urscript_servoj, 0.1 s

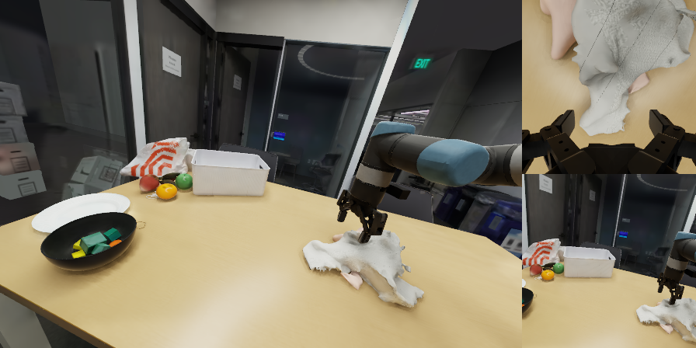R joints -177 -75 95 -109 -90 88, 569 164 145, 0 1 -100, -100 -9 0, 85. Camera 202 514 418, 93 -15 -34, -9 -98 16
servoj([-3.0894, -1.3158, 1.6527, -1.9063, -1.5673, 1.5290])
rq_move(0)

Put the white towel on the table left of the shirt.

servoj([-3.0897, -1.3124, 1.6574, -1.9121, -1.5668, 1.5282])
